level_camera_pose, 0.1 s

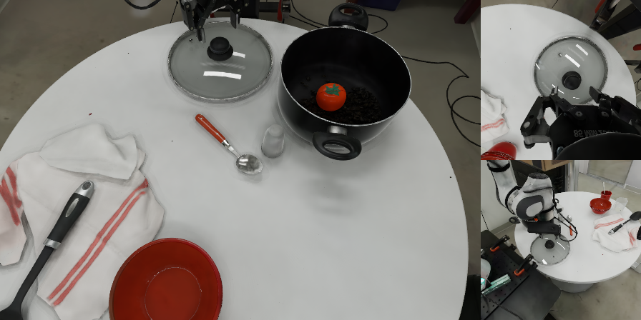R -46 462 536, 1 100 0, 85 -1 53, 77. Camera 549, 0 89 45, 100 0 0
R488616384501600500585499553077

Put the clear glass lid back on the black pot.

R488619385501600500584499554076
